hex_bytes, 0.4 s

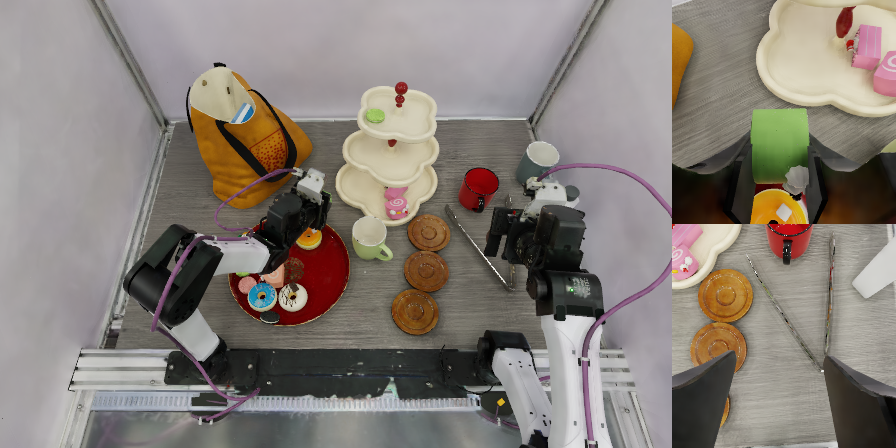R 335 727 387, 8 57 82, 100 0 -9, 71. L -49 848 556, 46 27 85, 88 1 -48, 32. Camera 961, -2 87 50, 100 2 0

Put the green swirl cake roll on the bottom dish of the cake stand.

8008008008008008002A273B74CA904258E3848D18
